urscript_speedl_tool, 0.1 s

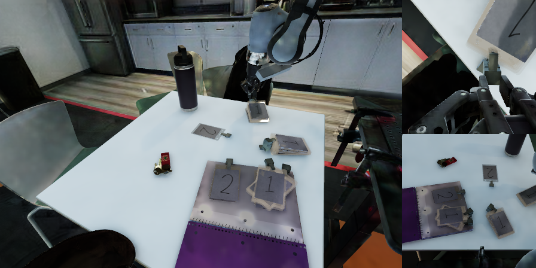R 199 408 791, 1 98 20, -90 10 -43, 20. Camera 467, -5 61 79, 100 7 0

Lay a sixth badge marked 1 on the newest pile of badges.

speedl(in_tool([-0.003, -0.002, -0.019, 0.00, 0.00, 0.00]), a=5)
rq_move(150)
